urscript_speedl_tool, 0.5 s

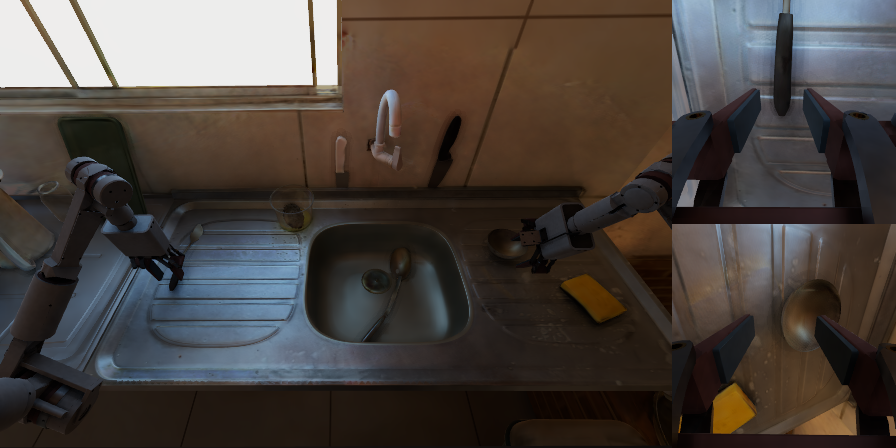R 414 576 465, 0 90 43, 0 -43 90, 55. L -392 607 432, -1 99 11, 100 1 2, 40. Base. Head 0 46. Camera 648, -1 72 70, 100 1 0

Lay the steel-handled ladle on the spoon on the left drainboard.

speedl(in_tool([0.000, 0.000, 0.000, 0.00, 0.00, 0.00]), a=5) # right
rq_move(71) # right
speedl(in_tool([0.007, 0.001, -0.042, 0.00, 0.01, 0.00]), a=5) # left
rq_move(126) # left
set_base([0.000, 0.000, 0.000])
set_head([0.00, 0.00])
